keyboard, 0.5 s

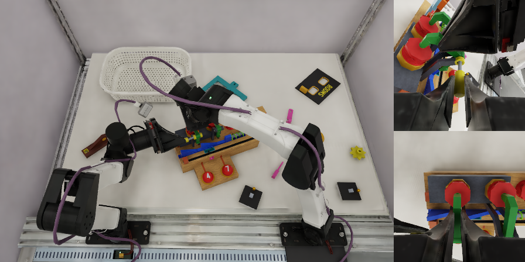R -17 790 483, -19 84 51, 94 0 35, 10. L -57 792 435, 93 -1 36, 25 -70 -66, 13. Camera 958, -1 86 50, 100 1 0

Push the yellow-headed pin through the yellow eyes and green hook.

R> x10 L> x13
